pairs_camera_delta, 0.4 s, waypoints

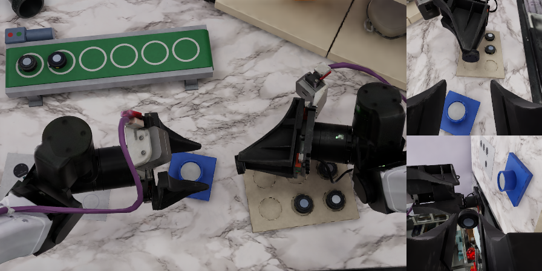R 70 31 785, -97 -11 23, 17 36 92, 30. L -8 43 758, 97 -12 19, 18 91 -38, 55. Camera 853, 1 -35 -94

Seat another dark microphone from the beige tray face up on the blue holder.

R: position x=-17 y=-6 z=-23 rotation rx=-0.4 ry=-10.0 rz=+4.0 grip=-12 | L: position x=+25 y=-9 z=-8 rotation rx=+3.4 ry=+6.4 rz=-1.6 grip=+1
